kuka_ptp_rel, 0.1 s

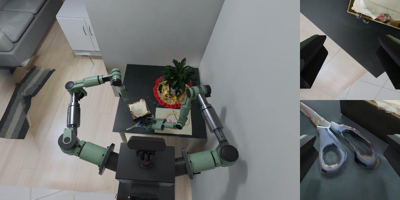R joints 1 94 105 100 -44 -60 -14, 354 44 45, 27 77 -58, 94 -33 0, 68. L joints 1 61 -20 -92 -92 98 -30, 487 237 202, 1 0 -100, -73 -68 0, 53. Camera -193 -21 1360, 51 3 -86, 7 -100 1

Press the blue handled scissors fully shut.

R: PTP_REL {A1 -0.08, A2 -0.09, A3 -0.02, A4 -0.37, A5 -0.15, A6 0.14, A7 0.14}
R: GRIP(70.1)
L: GRIP(54.4)
